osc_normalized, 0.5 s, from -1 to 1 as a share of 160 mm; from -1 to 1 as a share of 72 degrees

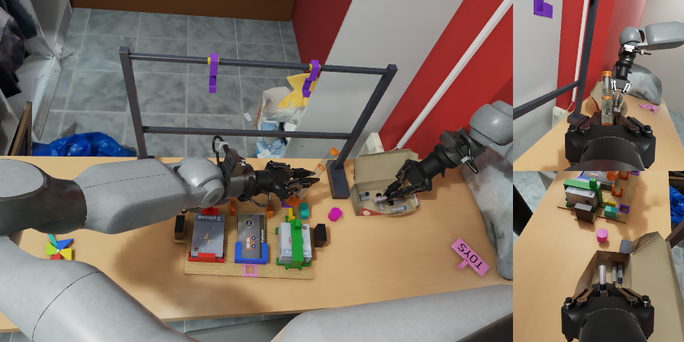R 429 -306 52, -9 49 -87, 99 17 -1, 14. L 440 -74 164, 17 -95 -26, -95 -23 21, 21. Camera 15 232 873, 53 -20 -83, -16 -98 14

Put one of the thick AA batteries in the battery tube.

[0.006, -0.002, 0.006, 0.000, 0.000, 0.000, 0.93, 0.000, 0.000, 0.000, 0.000, 0.000, 0.000, 0.82]
